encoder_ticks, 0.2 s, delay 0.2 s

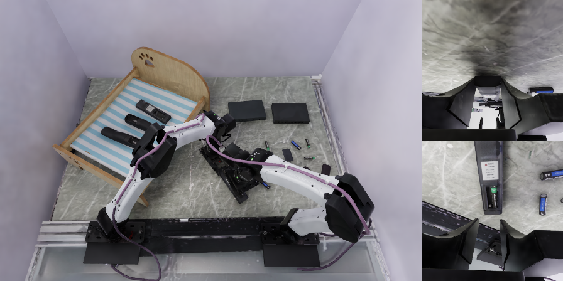R joints 50 77 49 -50 5 20, 141 -134 78, 19 11 -97, 49 -87 0, 36. L joints -47 138 110 -65 13 -79, 247 -69 15, -20 -13 -97, 52 -85 1, 41. Camera -168 -15 958, 50 -1 -86, 1 -100 2
2622,2920,2602,1476,2100,2279,36,1515,3616,3296,1310,2198,1154,41

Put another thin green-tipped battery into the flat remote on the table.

2526,2922,2623,1522,2088,2234,37,1515,3616,3296,1310,2198,1154,0
